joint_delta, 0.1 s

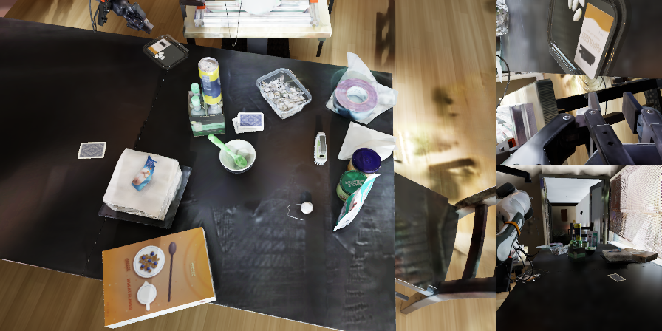R joints -57 81 -52 -75 61 65 82, 70 -456 31, 35 78 -52, -18 -48 -86, 29. Camera 1186 -33 950, -46 0 -89, -1 100 0

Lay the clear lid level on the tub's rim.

R499515500513496490509499
